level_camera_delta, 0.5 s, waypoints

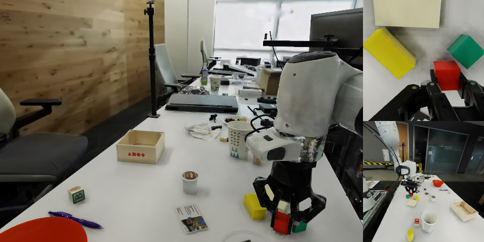R 215 376 412, 1 100 1, 83 0 -56, 29. Camera 400, 0 34 94, 100 -1 0

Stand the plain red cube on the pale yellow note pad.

R517420572500502501471
